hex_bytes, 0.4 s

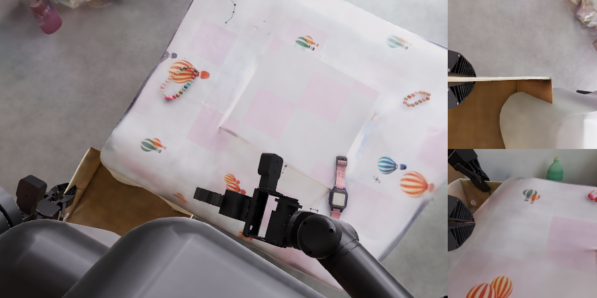R -56 939 54, -75 61 26, 59 79 -14, 0. L -395 1041 69, 26 82 51, 89 0 -46, 3. Camera 981, 0 99 17, 100 0 0

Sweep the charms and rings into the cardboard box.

934A2259D5655575E9FFF800800800800800800FFF
